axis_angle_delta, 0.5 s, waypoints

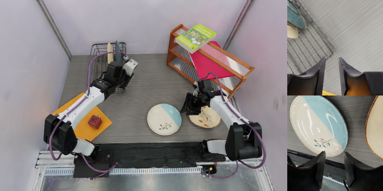R 224 -209 103, 27 39 -88, -16 -88 -44, 37. L 368 123 229, 74 -33 -58, -55 -79 -26, 23. Camera -194 16 980, 52 1 -85, -2 -100 -2

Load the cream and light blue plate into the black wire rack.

right position: -5.8 0.1 -3.6; rotation: 0.53 0.59 -0.61 16.2; gripper: 3.8
left position: -6.7 -4.9 -4.4; rotation: 0.99 -0.03 -0.17 18.7; gripper: 2.4
